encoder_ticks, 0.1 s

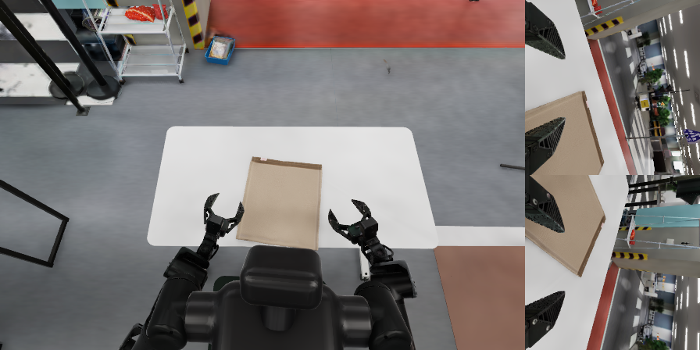R joints 36 -22 -13 -132 -15 17 19, 412 -243 152, 88 36 -31, 41 -91 9, 86. L joints 29 29 -9 -130 9 16 7, 434 175 140, 94 -24 -25, -29 -94 -18, 86. Camera -16 21 1228, 45 3 -89, 4 -100 -1
2454,1794,1904,546,1880,2246,2263,86,2374,2373,1948,564,2148,2229,2124,86

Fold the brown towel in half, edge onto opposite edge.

2476,1740,1895,512,1891,2287,2298,80,2399,2447,1981,516,2166,2286,2062,79
